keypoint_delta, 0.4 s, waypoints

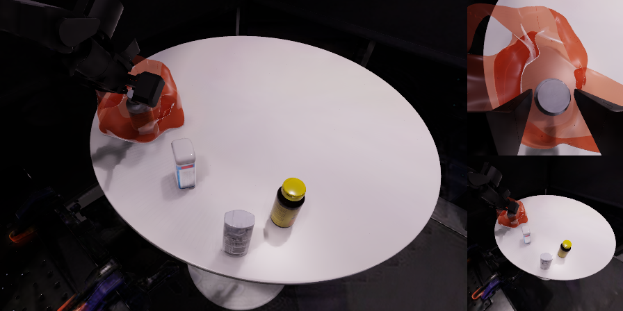R -202 378 504, 18 83 53, 94 2 -35, 54. Camera 478, 4 75 66, 100 -6 0

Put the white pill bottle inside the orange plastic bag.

R497467493505500498496500501
